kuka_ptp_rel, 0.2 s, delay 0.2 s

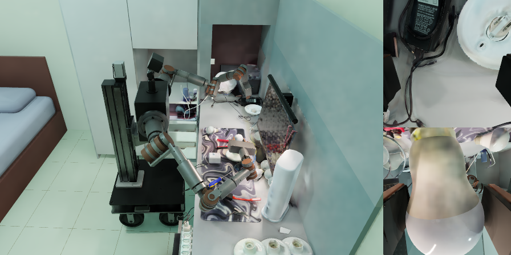R joints -51 36 54 -96 132 55 121, 590 -188 127, 2 97 -23, -99 5 16, 52. L joints -160 -86 133 -73 -20 133 -51, 725 329 173, 23 41 -88, 22 -90 -37, 72. Torso joints 310. Base. Camera 274 -1550 1157, 2 83 -56, 100 -2 0

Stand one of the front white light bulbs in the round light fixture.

R: PTP_REL {A1 -0.52, A2 0.03, A3 0.08, A4 0.21, A5 -0.02, A6 0.00, A7 -0.60}
R: GRIP(46.8)
